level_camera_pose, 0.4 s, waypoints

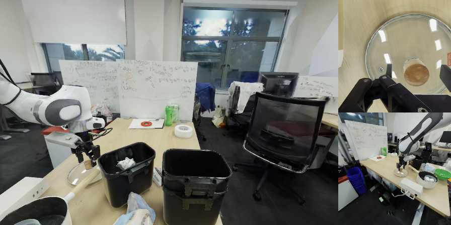R -349 418 502, 0 100 -2, -95 1 31, 72. Camera 474, 1 31 95, 100 -4 0
R413604375500600498405501531072

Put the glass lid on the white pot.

R413606377500600500405500530059
